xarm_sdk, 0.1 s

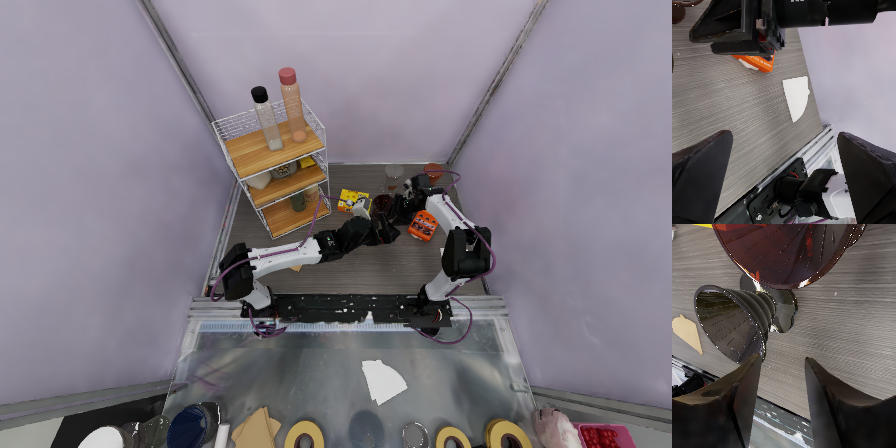R 331 -189 111, 27 47 -84, -18 -83 -52, 39. L 211 -140 234, 60 -71 -37, -29 -62 73, 86. Camera -155 16 951, 49 2 -87, 0 -100 -2
right.set_servo_cartesian([331.4, -188.6, 111.0, -148.1, -8.2, -17.1])
right.set_gripper_position(380)
left.set_servo_cartesian([211.2, -140.3, 234.5, 116.9, -35.0, 23.7])
left.set_gripper_position(844)

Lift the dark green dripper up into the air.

right.set_servo_cartesian([300.5, -162.0, 115.1, -150.8, 1.8, -20.4])
right.set_gripper_position(372)
left.set_servo_cartesian([211.2, -140.4, 234.8, 116.8, -35.0, 23.8])
left.set_gripper_position(847)
